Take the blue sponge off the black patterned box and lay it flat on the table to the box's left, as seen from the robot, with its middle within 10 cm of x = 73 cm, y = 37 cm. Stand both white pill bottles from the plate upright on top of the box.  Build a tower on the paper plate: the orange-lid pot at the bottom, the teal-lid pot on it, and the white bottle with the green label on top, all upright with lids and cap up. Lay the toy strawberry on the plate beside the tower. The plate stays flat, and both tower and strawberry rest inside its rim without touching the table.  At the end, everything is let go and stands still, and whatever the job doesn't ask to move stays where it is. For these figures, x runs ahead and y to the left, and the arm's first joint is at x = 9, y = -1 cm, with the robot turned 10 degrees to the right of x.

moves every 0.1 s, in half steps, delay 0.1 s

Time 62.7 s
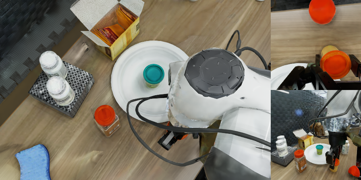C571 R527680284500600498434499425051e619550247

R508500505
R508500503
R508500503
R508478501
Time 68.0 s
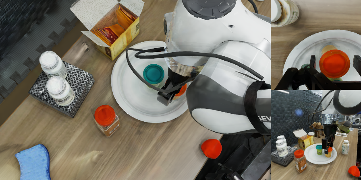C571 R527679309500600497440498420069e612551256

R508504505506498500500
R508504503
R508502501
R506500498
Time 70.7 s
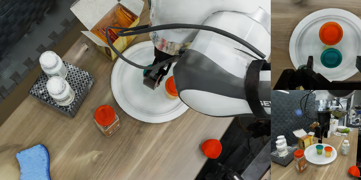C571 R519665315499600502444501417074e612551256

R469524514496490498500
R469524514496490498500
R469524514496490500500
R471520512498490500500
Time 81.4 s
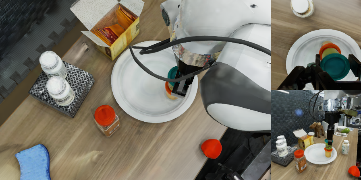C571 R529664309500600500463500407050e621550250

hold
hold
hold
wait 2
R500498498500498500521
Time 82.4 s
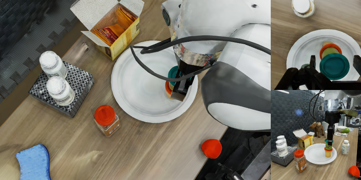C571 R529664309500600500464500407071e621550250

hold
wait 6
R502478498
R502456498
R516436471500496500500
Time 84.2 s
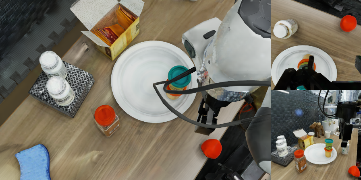C571 R539658288501600499473499404071e638550237

R537542435502490504500
R532540444502492504500
R527536454502492504500
R518532469502494502500
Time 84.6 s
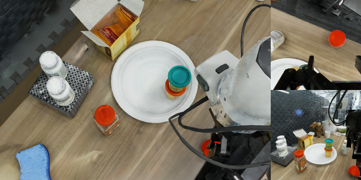C571 R545664279501600499477499403071e644551234

R511528479504496502500
R505524486
R503522488
R501518490502498502500
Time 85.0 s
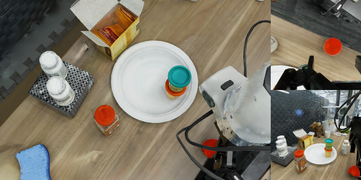C571 R547668276501600499479500402071e646552233

R499516490
R499516490
R499516490
R498512494
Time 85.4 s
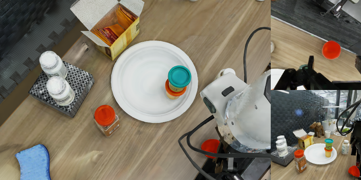C571 R548671274501600499480499402071e646552233

R496508496
R494502498
R492500499
R492500499
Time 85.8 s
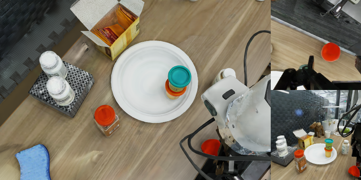C571 R548672274501600499480500402071e646552233

R492500499
R494500500
hold
hold
R500502504
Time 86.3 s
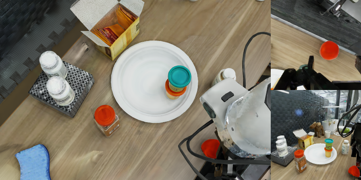C571 R547672273500600500481500402071e645552233

R500502504
R500502504
hold
hold
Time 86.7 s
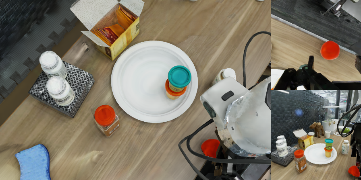C571 R547672274500600500480500402071e645552232

hold
R500522500
R500542500
R500564500
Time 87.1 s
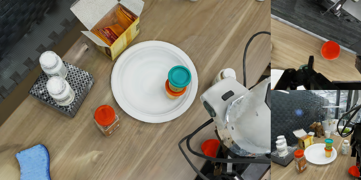C571 R547673274500600500480500402071e644551233

R502580500
R500574500
R500564500
R498540502498498498460
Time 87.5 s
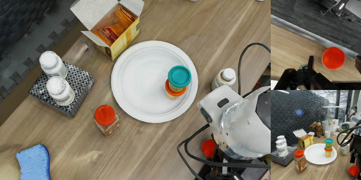C571 R548684274500600500480500402071e638550236

R498522502500498500460
R498508502500498500460
R498502502500498500460
R498498502500498500460
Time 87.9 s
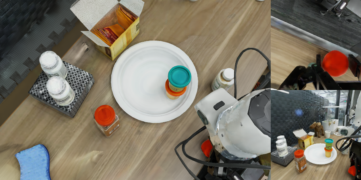C571 R547686274500600500480500402038e634549238

R500498502500498500462
R500500502500498500462
R500500502500498500462
hold
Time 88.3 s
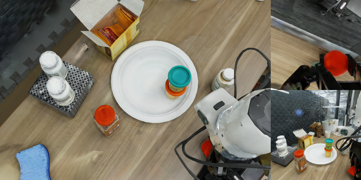C571 R547686274500600500480500402038e635550238

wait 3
R500484502
R500468502
R500438502
R502412500
R504398498
R506394496
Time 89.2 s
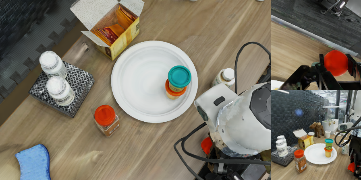C571 R546679275500600500480500402038e639550236

R510422493
R509450491
R511476491
R509488491
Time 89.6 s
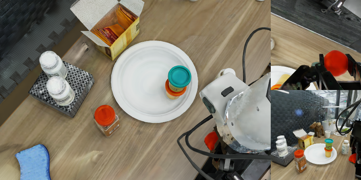C571 R546670275499600501480500402038e645552232

R509494491
R509494491
R507492491
R504492494
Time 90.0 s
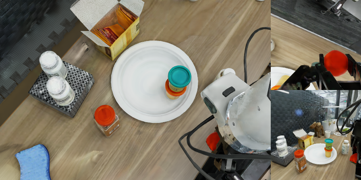C571 R547670275500600500480500402038e646552232

R500492496
R500496498
hold
hold
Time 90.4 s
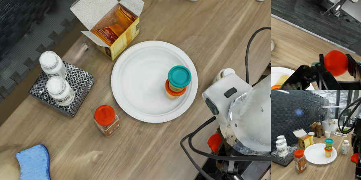C571 R547669274500600500481500402038e647552232

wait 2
R489482509500498500490
R479462520500496500490
R453442544500488500490
R431430567500484498490
R422440580502482498490
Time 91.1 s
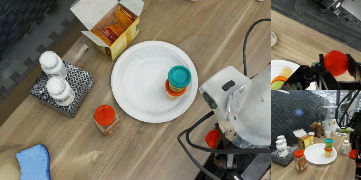C571 R543661277498600500485499401038e646552233

R420456584502482496490
R422474584500482494490
R422484582499482492490
R420490584499480492490
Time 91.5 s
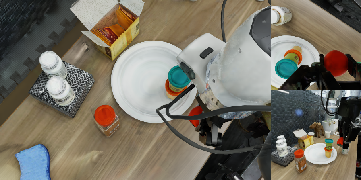C571 R533653287497600500493499400038e638550238

R420492582502480494490
R418498584502480494490
R418504584502480494490
R418508584502482494490
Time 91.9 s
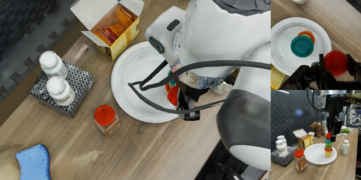C571 R523650297498600500503500400038e627549245

R420526582502482494490
R422544578502482494490
R425556574502484496490
R442578556502488496490
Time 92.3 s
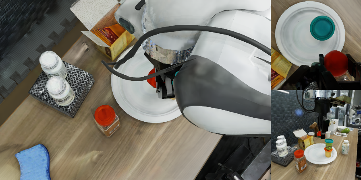C571 R513653306499600499511499401038e616551252

R457594541502492498490
R470604530502494500490
R478608522
R485602517
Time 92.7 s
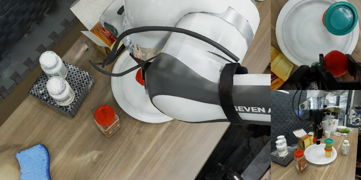C571 R509665310501600498514498401038e606553258

R491594513
R495580510
R495558510
R497548510
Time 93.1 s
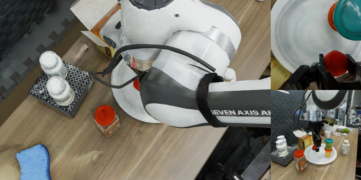C571 R508676311501600498515498401038e601555261

R497542510
R497540510
R497540508
R497538508
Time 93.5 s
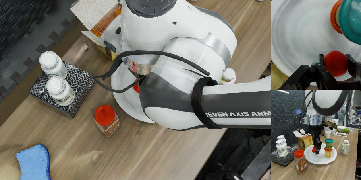C571 R508680311501600498515498401038e599556262

R497538508
R499532508
R499530508
R499530508
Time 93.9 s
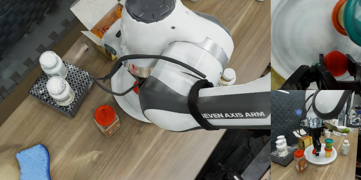C571 R508683311501600498515498401038e598557263

R499526508504498502525
R499522508504498502525
R499520508504500502525
R497518508504500502518
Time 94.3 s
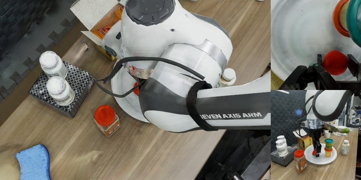C571 R508684311501600499515498401054e597558263

R496518506504500502509
R498516504
R498512502
R498504500
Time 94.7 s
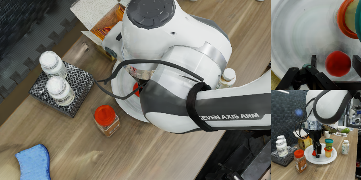C571 R508686312500600500516500401063e597558264

hold
R498496496
R500496496
hold
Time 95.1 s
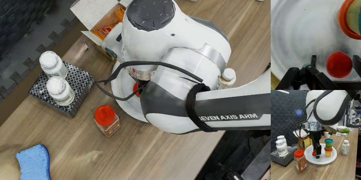C571 R508686312500600500515500401063e597558264

hold
hold
hold
hold
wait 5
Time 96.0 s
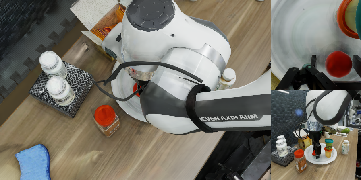C571 R507686312500600500515500401063e597558264

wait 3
R502476500
R502452500
R502412500498500500506
R502378500498500500506
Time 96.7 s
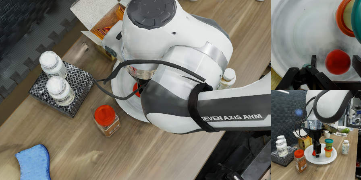C571 R508682312500600501515501401064e600557262

R514360499498500500505
R528354498
R560374498
R588394498
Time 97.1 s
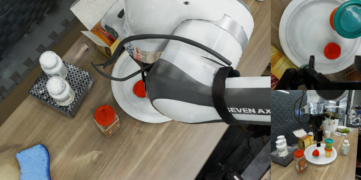C571 R511661313500600502513502401069e609553257

R602428497
R608454496496494500500
R604470492494494502500
R602484491494494502500
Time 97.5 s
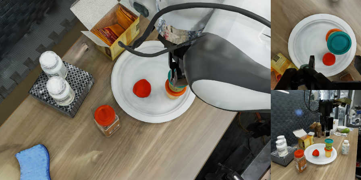C571 R526651314501600502512502401069e621550250

R600490491494494502500
R598494491496494502500
R598502493496494504500
R592510493496492504500
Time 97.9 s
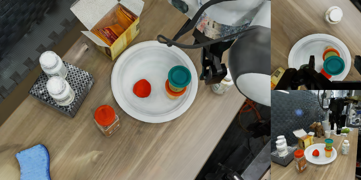C571 R540650314502600501512501401069e631549244

R584514496496492504500
R568514497498492504500
R548518498500494504500
R530522502500494504500
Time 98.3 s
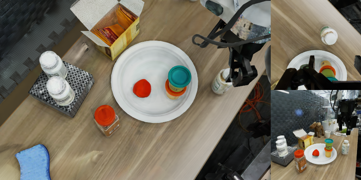C571 R552653313502600500512500401069e638550240

R518524503500492504500
R510522505500492504500
R507520508500492504500
R507516510500494506500
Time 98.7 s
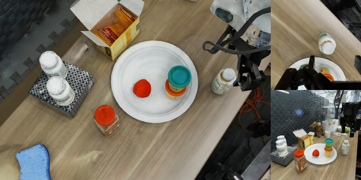C571 R555656312502600500512500401069e640550238

R507514510500494506500
R507514510500494506500
R503510508500494504500
R501504508500494504500
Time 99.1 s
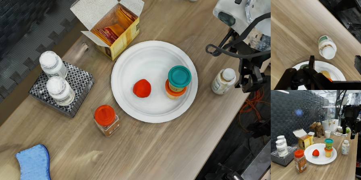C571 R557659312502600500512500401069e640550238

R497500508500494504500
R495498510500494506500
R495498510500494506500
R495498508500494506500
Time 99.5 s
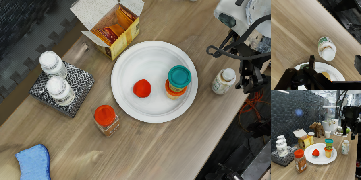C571 R557659313502600500513500401069e640550238

R496498506498494504500
R496500502
R496500500
R494500496
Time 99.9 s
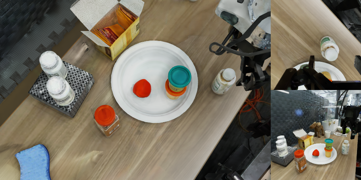C571 R557659314501600501515500401069e640550238

R494500496
R494500494
R494500496
R496500496
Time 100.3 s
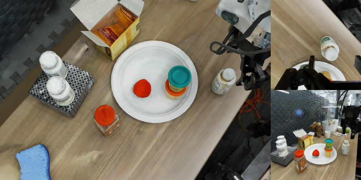C571 R557659314500600500515500401069e640550239

R496500498
hold
hold
hold
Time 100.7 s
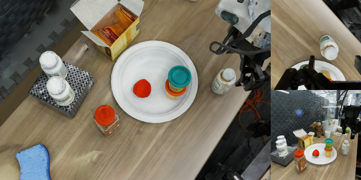C571 R556659313500600500516500401069e640550239

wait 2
R498516502
R500534502
R500554502
R500572502
R502580500
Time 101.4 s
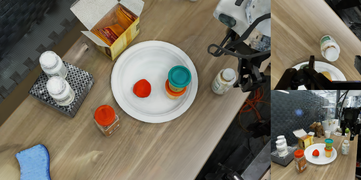C571 R556663314500600500515500401069e638550240

R502580500
R502568500
R500556500
R500536500500500500460
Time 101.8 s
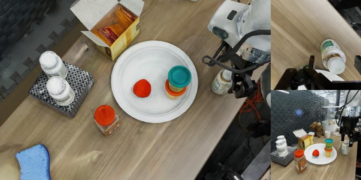C571 R556673314500600500515500401069e634549244

R500520498500500500460
R500510498500500500460
R502506498500500500460
R502506498500500500460
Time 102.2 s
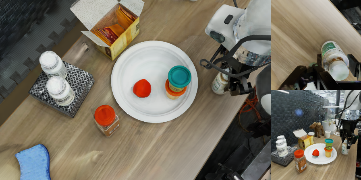C571 R556675314500600500515499401043e632549245

R502506498500500500460
R502506498500500500460
R502506498500500500460
R502506498
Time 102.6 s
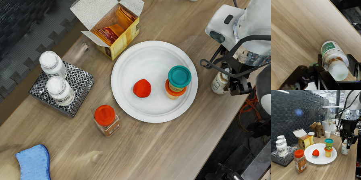C571 R556675314500600500515500401043e633549245

R502506498
R502506498
R502506498
R502486498
R502466498
R502430498
R502394498
R502372498
R504366496
R506400494
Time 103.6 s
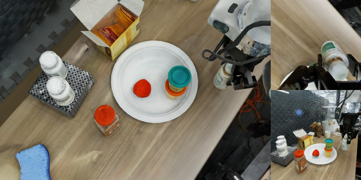C571 R555663314500600500515500401043e637550242

R508436493
R508466493
R508480495
R504484498
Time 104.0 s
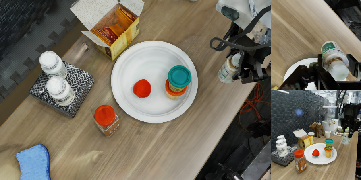C571 R556656314500600499515499401043e641550238

R502486500
R500490500
R500496500
hold
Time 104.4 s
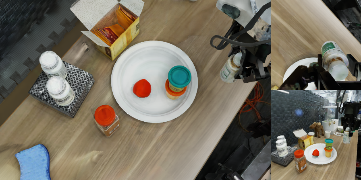C571 R556655313500600499516499401043e641550238

hold
hold
hold
R502502502
R502502502
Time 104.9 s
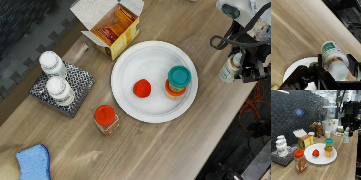C571 R556654313500600499515499401043e641550238

R502502502
R502502502
R502502502
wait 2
R488484499
R476466498
R445442494
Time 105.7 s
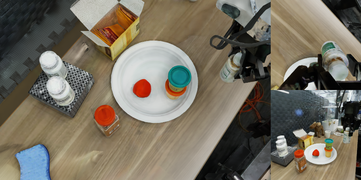C571 R555654313500600500515500401043e641550238

R419422492
R401422489
R393432488
R397450490
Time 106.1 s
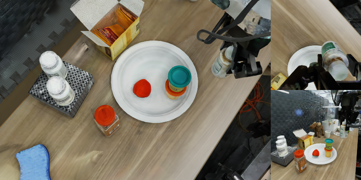C571 R546642312500600503515503401043e639550238

R401478493
R407496495494500500490
R415508494494500500490
R425512493494500500490
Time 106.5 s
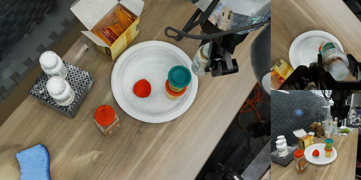C571 R535639311500600502515502401043e633549242

R442518496
R456524499
R468526500
R472526500
